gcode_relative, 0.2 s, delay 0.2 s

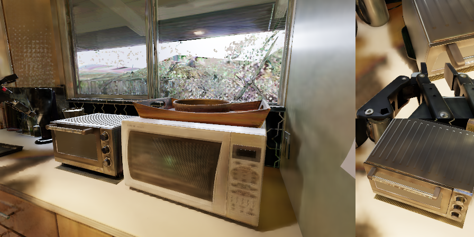R 419 416 305, 70 -10 -70, -14 -99 0, 30. Camera 35 -614 439, 86 47 -19, 48 -88 0

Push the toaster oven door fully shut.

G91 G1 X-0.3 Y-0.2 Z-0.1 A0.0 B0.0 C0.0 S30.0
